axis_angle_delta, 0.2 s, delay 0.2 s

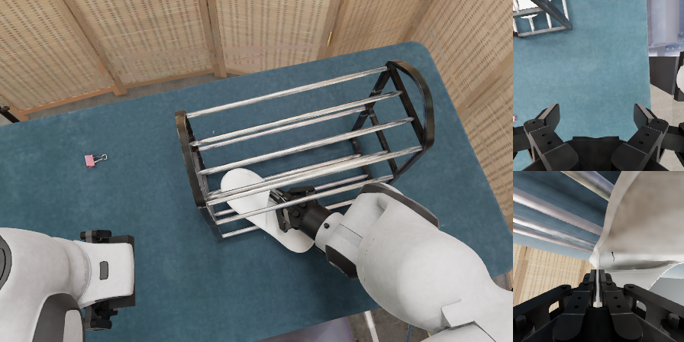R 510 -67 81, 68 61 -41, -70 69 -15, 4. L 334 242 322, 3 -2 -100, -100 0 -3, 85. Camera 273 10 992, 32 -4 -95, -11 -99 0

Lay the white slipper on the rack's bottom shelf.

right position: 2.2 1.3 -1.4; rotation: -0.04 -0.04 -1.00 9.2; gripper: 0.0
